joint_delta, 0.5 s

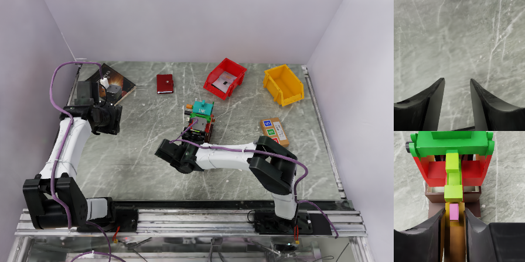R joints 67 112 74 -31 67 66, 288 2 95, 90 -24 -36, -25 -97 2, 24. L joints 4 73 60 -45 9 15, 297 303 150, 54 -14 -83, -24 -97 0, 37. Camera -200 28 953, 52 -3 -85, 0 -100 3

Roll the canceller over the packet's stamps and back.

R499508491524484497476 L500500500500500500501
